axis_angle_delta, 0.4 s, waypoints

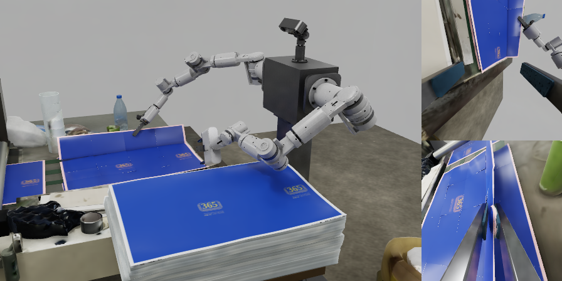R 593 -726 111, 71 24 -67, 0 -94 -34, 9. L 373 -199 166, 4 -86 -51, -7 -51 86, 94. Camera 985 1615 924, -32 -88 -34, -94 34 0

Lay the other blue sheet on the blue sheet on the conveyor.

right position: 0.2 -0.4 0.0; rotation: -0.72 0.10 0.69 0.7; gripper: 0.0
left position: 0.1 0.2 0.4; rotation: -0.47 -0.85 -0.25 0.2; gripper: 9.4
